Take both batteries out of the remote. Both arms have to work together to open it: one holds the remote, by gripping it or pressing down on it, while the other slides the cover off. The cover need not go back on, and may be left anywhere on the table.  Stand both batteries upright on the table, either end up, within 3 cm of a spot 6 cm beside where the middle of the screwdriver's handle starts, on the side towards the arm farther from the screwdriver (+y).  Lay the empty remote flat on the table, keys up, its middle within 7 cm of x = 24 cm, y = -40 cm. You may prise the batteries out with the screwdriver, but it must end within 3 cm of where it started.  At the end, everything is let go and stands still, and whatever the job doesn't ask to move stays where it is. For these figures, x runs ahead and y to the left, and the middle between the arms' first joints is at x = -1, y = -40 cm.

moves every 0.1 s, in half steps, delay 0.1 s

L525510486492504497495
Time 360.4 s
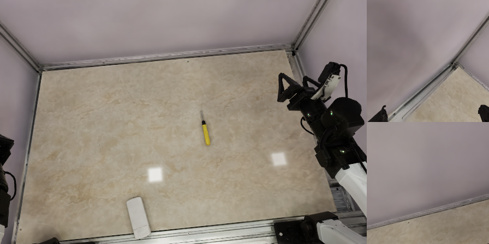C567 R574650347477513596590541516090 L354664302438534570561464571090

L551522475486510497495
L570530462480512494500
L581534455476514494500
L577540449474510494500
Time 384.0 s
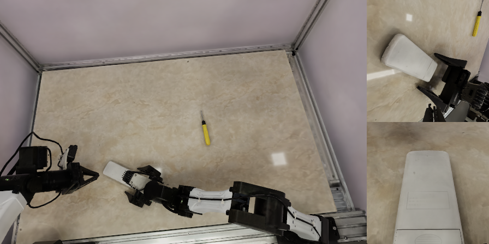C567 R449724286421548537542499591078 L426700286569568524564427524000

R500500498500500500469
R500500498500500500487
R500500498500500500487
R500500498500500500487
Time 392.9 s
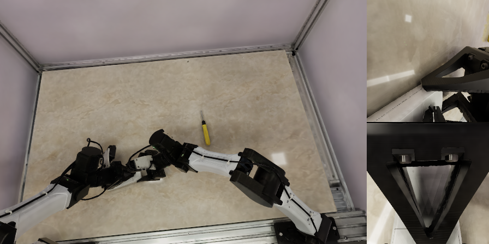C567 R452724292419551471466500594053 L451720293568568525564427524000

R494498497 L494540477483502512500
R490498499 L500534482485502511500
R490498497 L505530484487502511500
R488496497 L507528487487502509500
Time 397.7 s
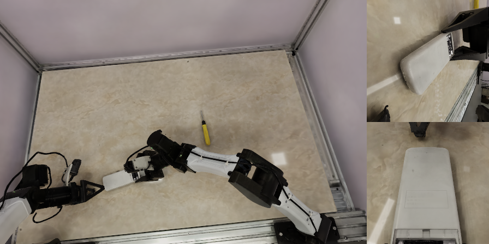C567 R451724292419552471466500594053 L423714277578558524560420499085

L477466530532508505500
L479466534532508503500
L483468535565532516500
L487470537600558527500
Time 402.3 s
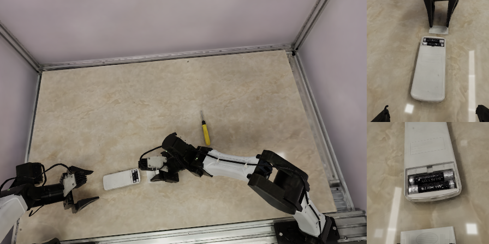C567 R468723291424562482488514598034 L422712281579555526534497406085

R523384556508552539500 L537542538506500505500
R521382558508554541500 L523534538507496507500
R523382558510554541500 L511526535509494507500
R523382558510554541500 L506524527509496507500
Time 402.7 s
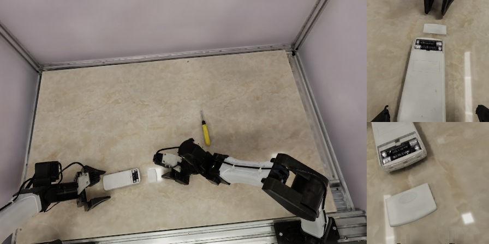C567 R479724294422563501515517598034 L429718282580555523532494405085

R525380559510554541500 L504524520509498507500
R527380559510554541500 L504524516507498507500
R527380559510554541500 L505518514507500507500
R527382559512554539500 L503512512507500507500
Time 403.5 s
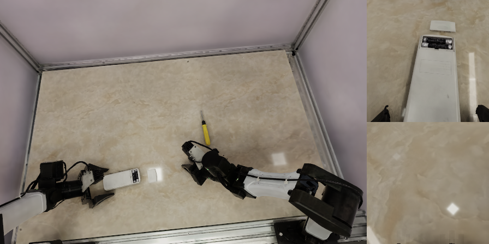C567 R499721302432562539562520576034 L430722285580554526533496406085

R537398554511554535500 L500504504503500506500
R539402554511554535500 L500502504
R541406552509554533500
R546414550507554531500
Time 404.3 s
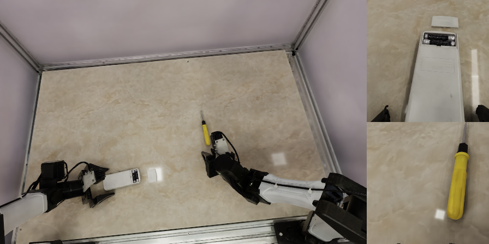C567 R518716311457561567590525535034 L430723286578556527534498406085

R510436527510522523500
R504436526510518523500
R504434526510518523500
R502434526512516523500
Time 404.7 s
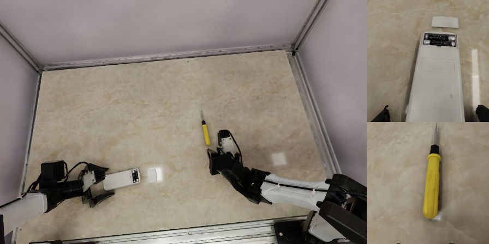C567 R522717312465562570594526524034 L430723286578556527534498406085

R500432526512516521500
R498434526512514521500
R498434524512514521500
R490432523514510521500
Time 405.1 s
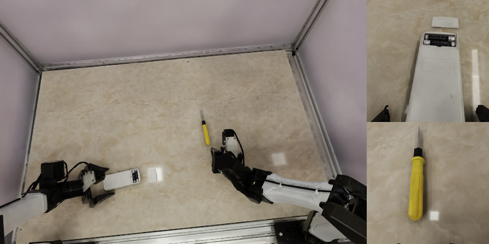C567 R526717313471563572595526516034 L430723286578556527534498406085

R484432523514506523500
R478432522514502523500
R476432522514502521500
R474432522516500522500
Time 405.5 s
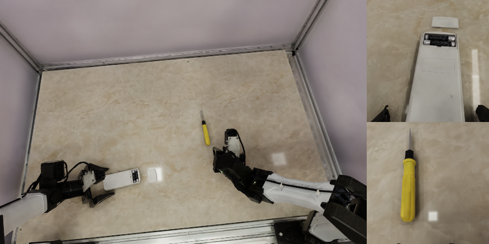C567 R527717314473563573596526512034 L430723286578556527534498406085

R474432520516500522500
R474434520516500522500
R476448518512500517500
R481466514509500511500
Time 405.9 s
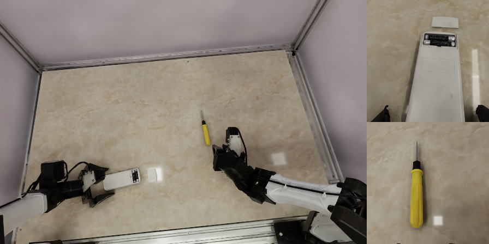C567 R526711315470559575594531513034 L430723286578556527534498406085

R485482511505498507500
R491492507
hold
R498504498
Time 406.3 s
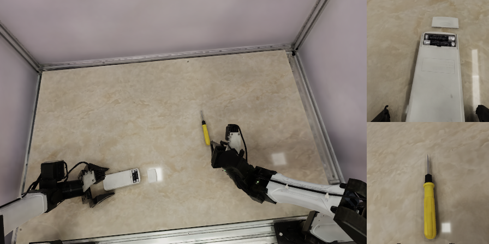C567 R524707317468555577593535514034 L430723286578556527534498406085

R498508496
R498508496
R498508496
R498508496
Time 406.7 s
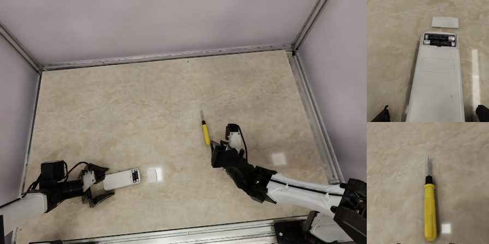C567 R524707317468554578593535514034 L430723286578556527534498406085

R498508496
R500508496
R500506498
R500506498
R500506498 L500500498500514500487
R500506498 L500500496500526500487
R500504498 L500498498502524500491
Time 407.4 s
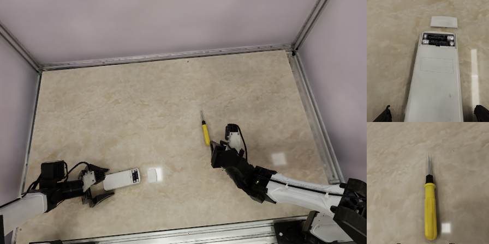C567 R524708317467555577593535515034 L430723285579557525532498405078

L500500496502518498500
L501502488500510498468
L499504492498506498468
L498502498500504498478
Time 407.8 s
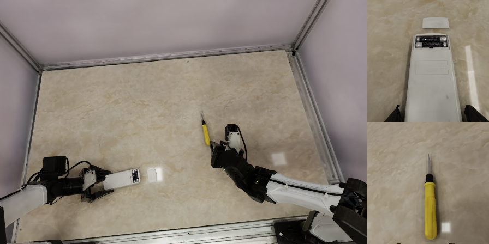C567 R524708317467555577593535515034 L431723285580557518523499403058

L498502500500502498488
L498502502500500498488
L498502502500500500488
L498502502
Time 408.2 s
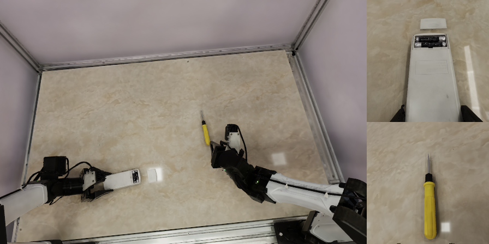C567 R524708316467555577593534515034 L431723285581556517522499402053

L498502504
L498502504
L498502504
L498502502
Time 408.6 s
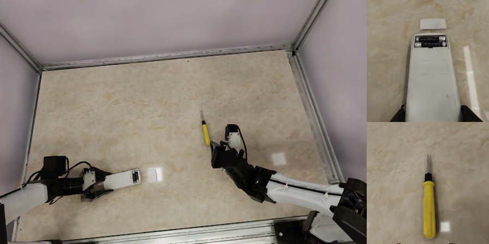C567 R524708316468555577593534515034 L431723285581556517521499402053

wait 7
R494508518 L498474500
R487516535 L498446502
R479524548 L508424505500502500490
R475522558 L518410506502504498490
R473514554504498504500 L548440502498516498490
R471506552505496507500 L577472497494524499490
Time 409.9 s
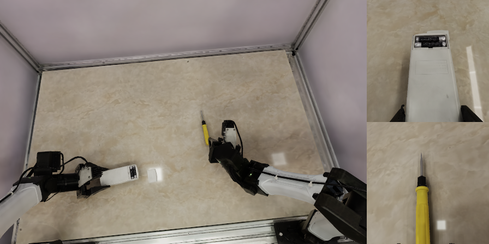C567 R523714322470558576594532512034 L431713287580556519522502402053

R474500544505496507500 L587494496492530501490
R474502540505496507500 L588502504494528501490
R476504538503496506500 L587500518500528500490
R479504534503496506500 L584496522504526500490
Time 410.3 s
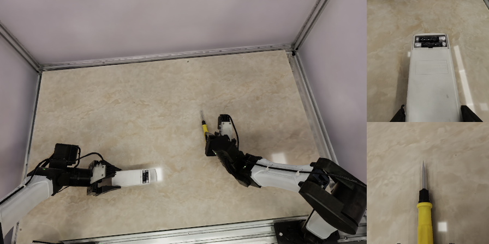C567 R520716329470558576594532513034 L443712286581558503506497400053

R483506527504496504500 L590494522506528499490
R486504519504498504500 L592494521506528499490
R485502513506498505500 L588494520506528499490
R485502511506498505500 L593496519506530499490
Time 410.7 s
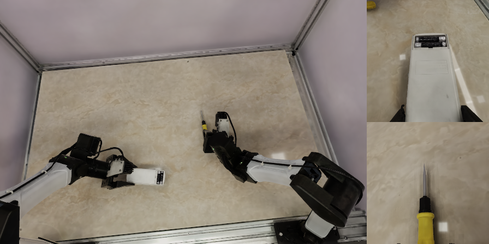C567 R519719332469558575594533513034 L456713289580559491491496400053

R487502511506498505500 L593496515504532498490
R487500511506498505500 L587498510502530498490
R487500511506498505500 L590498504502534500490
R487500509506498505500 L586500500500534500490
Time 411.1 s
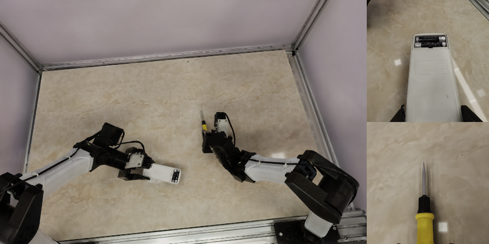C567 R518721332469558575594532514034 L469714294578559480477498403053

R487500509504498504500 L583498498500534500490
R489498509504498504500 L557498491500524500490
R487498509504498504500 L540508484498520500490
R487502509503498506500 L530514483498516500490
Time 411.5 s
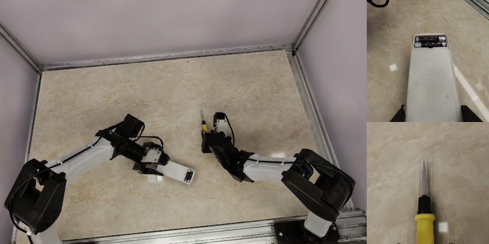C567 R518722332469558575594532514034 L480715296574560471465498406053

R489502507504500504500 L527512486500514498490
R489504507504500504500 L523516486500512496490
R489502509504500504500 L515514485502508496490
R489504509504500504500 L513514489502506496490
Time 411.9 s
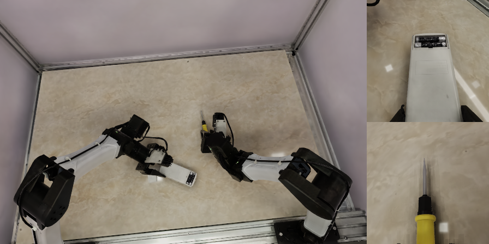C567 R517723333469557576593533514034 L482718295572561467461496408053

R491504505 L513512489502506496490
R494504503 L513514489502506496490
R498504502 L513516489503506494490
R498504502 L513518489505506494490
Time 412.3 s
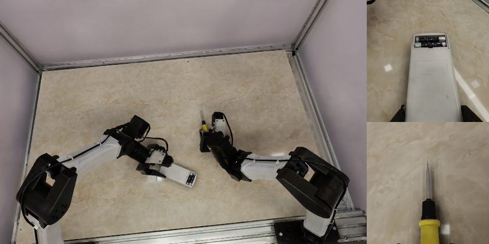C567 R516723334468556576593534514034 L482720295572561467461496408053

R498504502 L513520487505506494490
R498504502 L511518487502506496490
R498504502 L510516483502506496490
R500504500 L510512483500506496490
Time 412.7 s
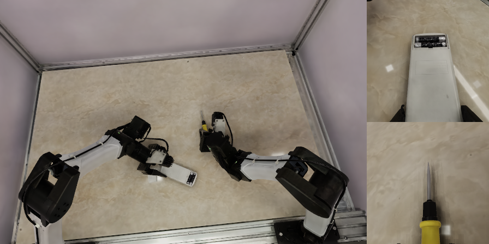C567 R516723334468556577593534514034 L483722296573561468461497408053

R500506498 L508510483500506498490
R502506498 L508510481500506498490
R502506498 L508510481500506498490
R502506498 L508510481500506498490
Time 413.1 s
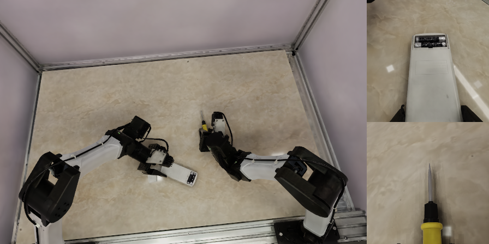C567 R515723334467555577593535514034 L483722296573560468461498408053

R502504496 L506510482
R502504496 L503508484
R502504496 L499508488
R502504496 L499508494
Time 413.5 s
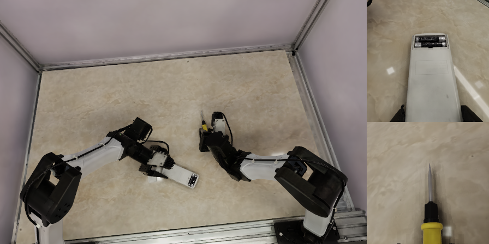C567 R515723334467555577593535515034 L484722295573559467459499409053

R502504496 L496506496
R502506496 L496506498
R502504498 L496506500
R502506498 L496506498
R502504498 L496506500
R502504498 L496506500
R502504498 L498506500
R502504496 L498504500
R502504496 L498504500
R502504496 L498504500
R502504498 L498504500
R502504498 L498504500
R502504498 L498504500
R502504498 L498504500
R502504498500500500466 L498504500
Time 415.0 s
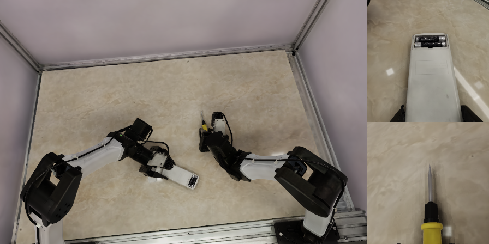C567 R515723334467555577593535515034 L484722294573559466459499409053

R502504498500500500466 L498504500
R500500500502500500481 L498504500
R500498500502500500486 L498504500
R500498500502500500486
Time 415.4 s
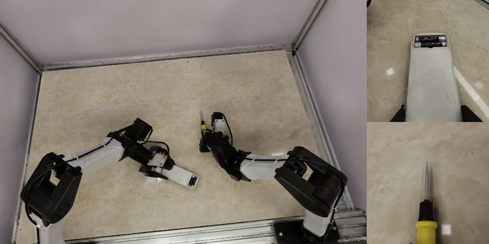C567 R516723334467556576593534515015 L484722294573559466459499409053

R502498502502500500486
hold
hold
hold
hold
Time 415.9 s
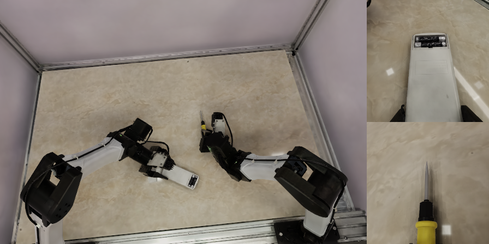C567 R516723334467556576593534515015 L484722294573559466459499409053

R500460496
R499420492498500500490
R496408474482502500490
R490400461469506505490
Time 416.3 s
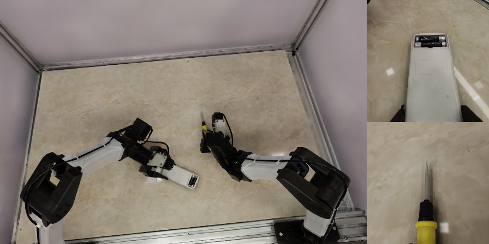C567 R517723332469559575594532514015 L484722294573559466459499409053

R475404449459508510490
R472424437451510511490
R481444424445510509490
R490454417441512509490
